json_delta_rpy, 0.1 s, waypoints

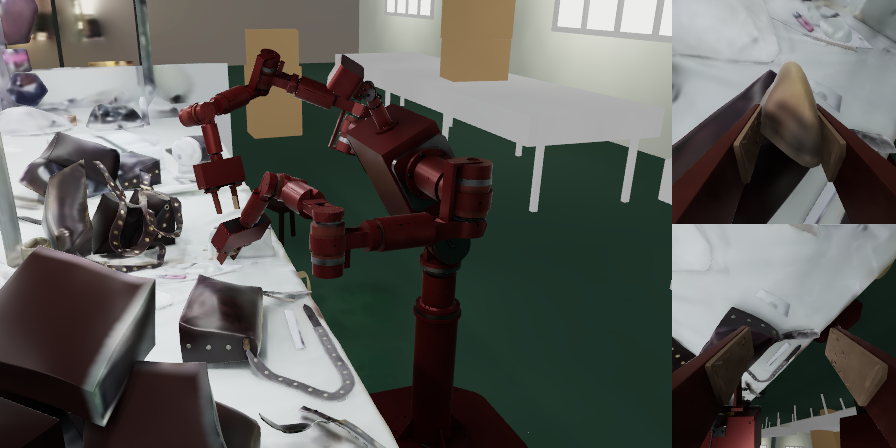R 589 -224 253, -13 26 -96, -89 -46 0, 54. L 628 -1 191, 32 -48 -82, -84 -54 -2, 32. Base. Head -22 60. Camera 823 1574 853, -28 -90 -34, -95 30 0

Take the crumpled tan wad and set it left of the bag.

{"right": {"position": {"x": 0.6, "y": 0.2, "z": -0.5}, "rotation": {"roll": 0.0, "pitch": -0.1, "yaw": -0.1}, "grip": 0.74}, "left": {"position": {"x": 38.7, "y": 155.6, "z": 10.0}, "grip": 0.17}, "base": {"forward": 0.0, "left": 0.0, "turn_left": 0.1}, "head": {"pan": 0.4, "tilt": 0.0}}
